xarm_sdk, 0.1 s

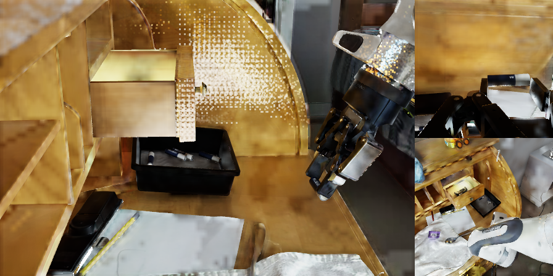R 469 -131 72, 45 19 -87, -37 93 1, 49. Camera 440 544 396, 26 -89 -37, -96 -28 0
arm.set_servo_cartesian([469.3, -131.1, 71.7, 179.4, 29.2, -158.8])
arm.set_gripper_position(503)

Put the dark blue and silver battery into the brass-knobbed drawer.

arm.set_servo_cartesian([515.4, -126.7, 138.8, 179.1, 30.7, -160.8])
arm.set_gripper_position(88)
